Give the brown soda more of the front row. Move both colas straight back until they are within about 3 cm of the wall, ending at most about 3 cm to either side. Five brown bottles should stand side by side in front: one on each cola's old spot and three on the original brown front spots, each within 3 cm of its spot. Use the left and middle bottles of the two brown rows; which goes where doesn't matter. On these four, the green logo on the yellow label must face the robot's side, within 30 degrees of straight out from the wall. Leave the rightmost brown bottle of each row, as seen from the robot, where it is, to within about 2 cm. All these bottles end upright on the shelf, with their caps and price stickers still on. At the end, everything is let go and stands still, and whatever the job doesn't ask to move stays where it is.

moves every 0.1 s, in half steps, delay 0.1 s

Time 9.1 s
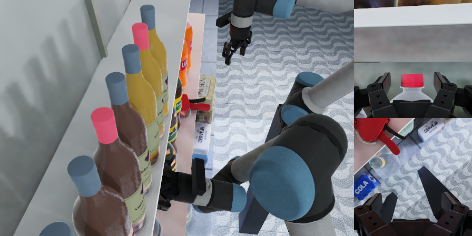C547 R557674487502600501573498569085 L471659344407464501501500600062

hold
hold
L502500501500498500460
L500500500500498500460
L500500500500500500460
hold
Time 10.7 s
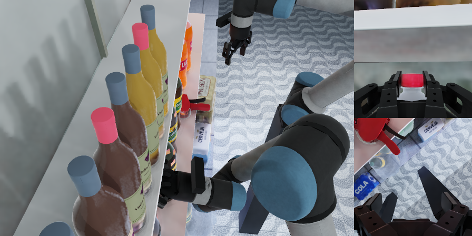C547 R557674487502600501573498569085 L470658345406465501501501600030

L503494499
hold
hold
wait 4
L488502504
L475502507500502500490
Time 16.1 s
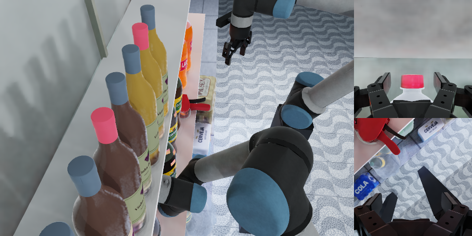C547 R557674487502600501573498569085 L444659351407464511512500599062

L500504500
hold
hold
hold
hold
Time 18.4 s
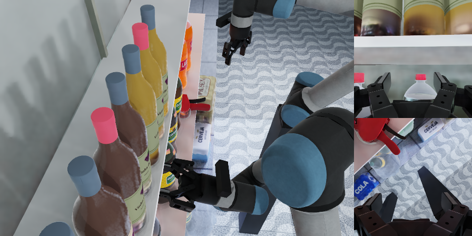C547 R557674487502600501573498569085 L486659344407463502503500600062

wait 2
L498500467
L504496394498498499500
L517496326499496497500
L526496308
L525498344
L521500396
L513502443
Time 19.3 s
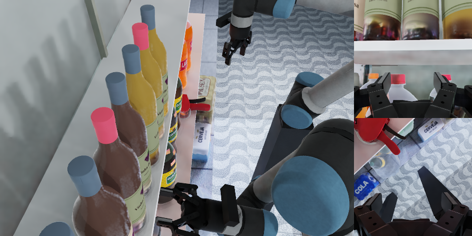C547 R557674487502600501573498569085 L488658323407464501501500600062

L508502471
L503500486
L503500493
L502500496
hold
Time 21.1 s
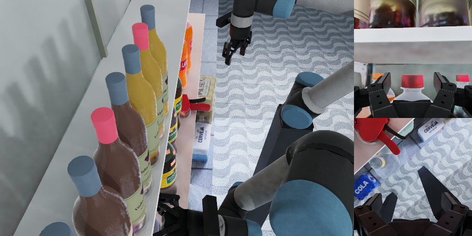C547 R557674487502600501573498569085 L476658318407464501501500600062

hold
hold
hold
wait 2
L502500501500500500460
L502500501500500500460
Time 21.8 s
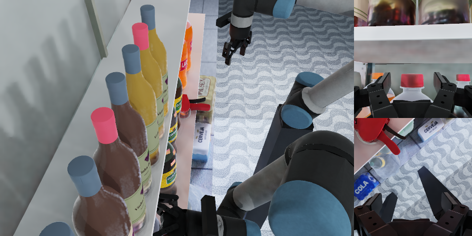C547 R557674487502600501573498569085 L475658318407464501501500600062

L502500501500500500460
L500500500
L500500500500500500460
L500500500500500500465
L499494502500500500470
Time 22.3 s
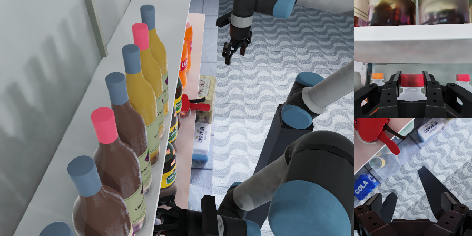C547 R557674487502600501573498569085 L475658318407464501501500600030

L500486500500500500470
L500486500500500500470
L500486500
L500488500
L502488501
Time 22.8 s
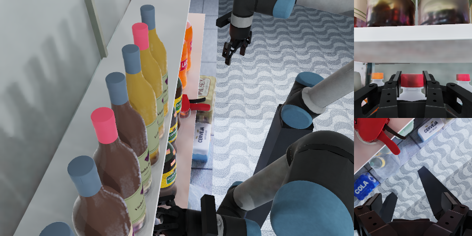C547 R557674487502600501573498569085 L475658318406465501501501600030

L503490499
L503492499
L500494500
hold
hold
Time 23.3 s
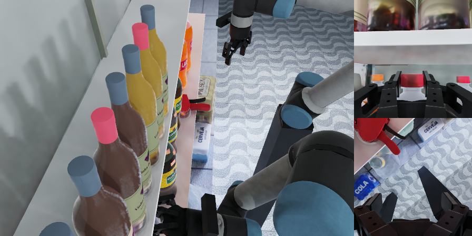C547 R557674487502600501573498569085 L475657318406465501501500600030

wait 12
L489500500
L477500504
L465500505
L460500508
L456500508
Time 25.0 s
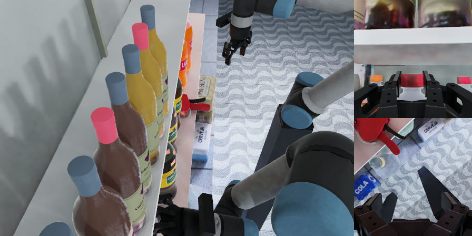C547 R557674487502600501573498569085 L473656318407464501501500600030

L454500507
L452500506
L451500504
L450500506
L450498506
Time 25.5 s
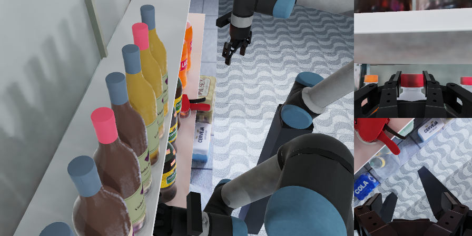C547 R557674487502600501573498569085 L466657319407464501501500600030

L449498507
L451498508
L451498508
L452498506
L450498506
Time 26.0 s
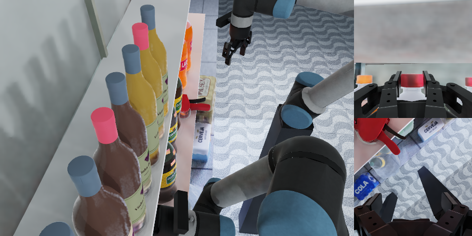C547 R557674487502600501573498569085 L459657320407464501501500600030

L452498506
L453498505
L455498505
L457498504
L460498503
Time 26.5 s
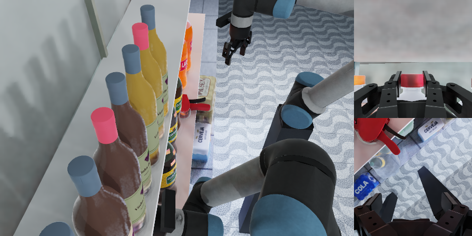C547 R557674487502600501573498569085 L452657321407464501501500600030

L464498503
L471498501
L473498502
L476498501
L476500501
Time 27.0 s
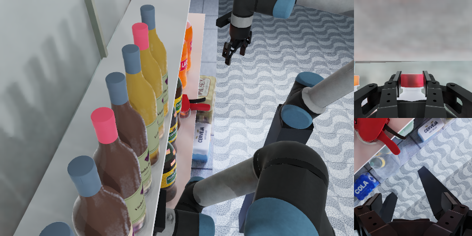C547 R557674487502600501573498569085 L447657321407464501501500600030

L478500500
L480500501
L482500501
L482500501
L485498500
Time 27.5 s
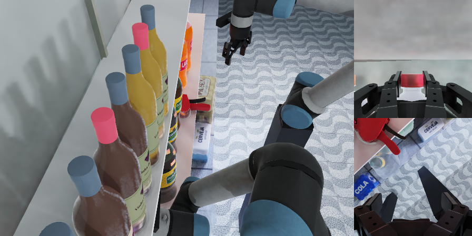C547 R557674487502600501573498569085 L443657322407464501501500600030

L487498501
L487498499
L489498500
L489498500
L491498501
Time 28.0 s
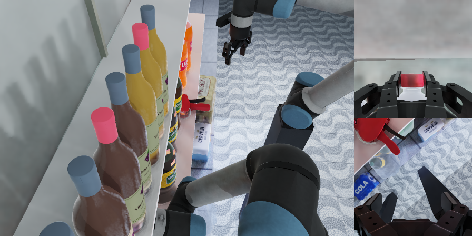C547 R557674487502600501573498569085 L441658322407464501501500600030

L491498501
L491498501
L491498501
L491498501
L494500500
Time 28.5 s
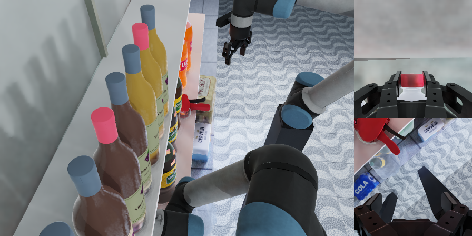C547 R557674487502600501573498569085 L440658322407464501501501600030

L496500500
L498502499
L500504500
L500504500500500500532
L500504500501500498532
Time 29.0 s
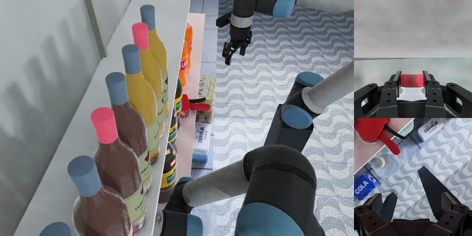C547 R557674487502600501573498569085 L440658322407464501501500600030

L498504499501500498532
L498504499501500498532
L498504499501500498528
L498504499501500498513
L498504499
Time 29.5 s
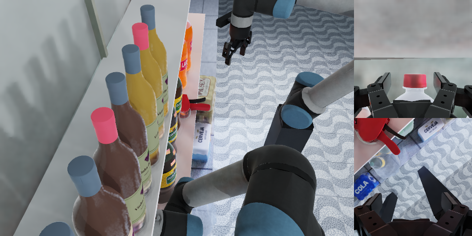C547 R557674487502600501573498569085 L440658322407464501501500600061

hold
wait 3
L513502505
L546506514
L592510524499500502500
L642512532
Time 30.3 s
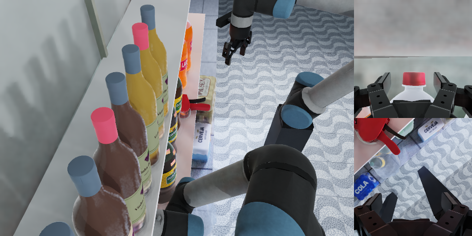C547 R557674487502600501573498569085 L441659322406465501501500600062

L684514530
L710512519
L715510503
L696508491
L653504485
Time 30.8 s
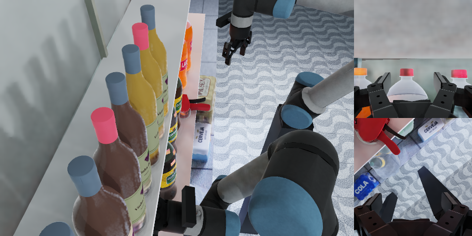C547 R557674487502600501573498569085 L467661325407464501501500600062

L603502486
L562500491
L532498496
L515498500
L508498501
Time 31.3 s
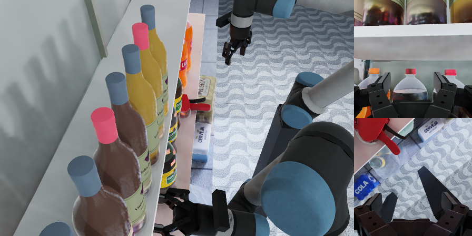C547 R557674487502600501573498569085 L482661323407464501501500600062

L504498502
hold
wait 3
L502502533499508497500
L510506612498528495500
L530510713497554490500
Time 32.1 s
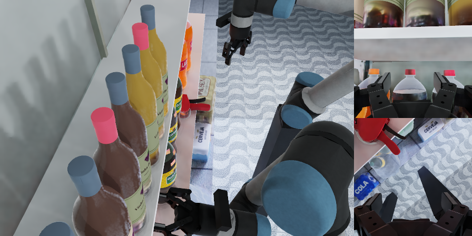C547 R557674487502600501573498569085 L483661325407464502502500600062

L560516799497576486500
L557514758496566488500
L579518768497568486500
L576516717496556488500
L560514656497540490500
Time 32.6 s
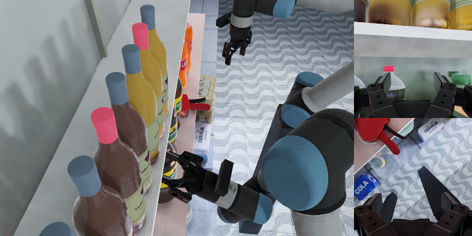C547 R557674487502600501573498569085 L490663360410470531533501595062

L541510601498526495500
L523506555499514497500
L511504526501508498500
L505502513
L502502505
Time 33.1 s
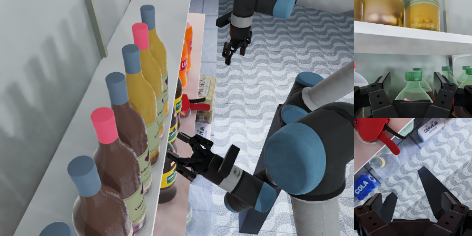C547 R557674487502600501573498569085 L496664376414472544546500589062

hold
hold
hold
hold
hold
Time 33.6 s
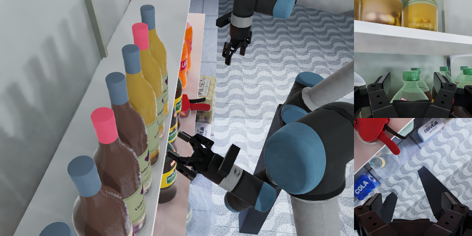C547 R557674487502600501573498569085 L496664376415473545547500588062

L476502512
L429500536
L406498546
L414498541
L437498528
L462498515
L480498507
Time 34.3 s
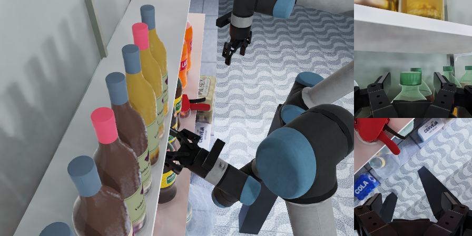C547 R557674487502600501573498569085 L486665381415473545547500589062

L490498503
L496498500
hold
hold
hold
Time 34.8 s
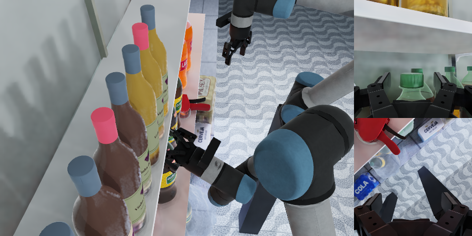C547 R557674487502600501573498569085 L484664382415473545546500589062

hold
L503500499500500500460
L503500499500500500460
L502500501500500500460
hold
L499500502500500500460
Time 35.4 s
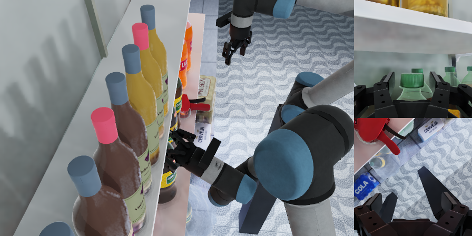C547 R557674487502600501573498569085 L484664382415473544546500589043

L499500502500500500465
L499490502500500500470
L499482502500500500470
L499482502500500500470
L500482500
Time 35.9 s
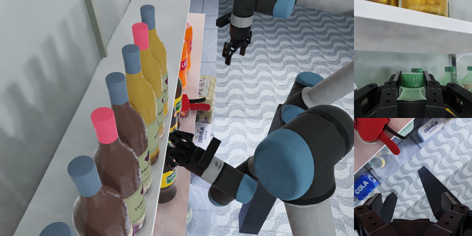C547 R557674487502600501573498569085 L484664382415473544546500589030

L501484498
L501486498
L501488498
L501490498
L501494498
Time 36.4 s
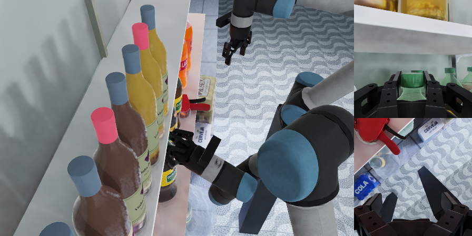C547 R557674487502600501573498569085 L484663382414473545546500589030

L500496500
hold
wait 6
L498502488498498499490
L497502475
L495502464498494499490
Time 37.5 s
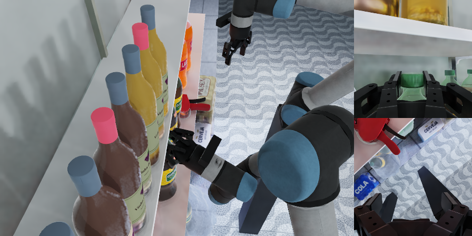C547 R557674487502600501573498569085 L484662382415472544546500589030

L494502457498494499490
L494502452500492500490
L495500448500492500490
L496500446500492500490
L496500446500492500490
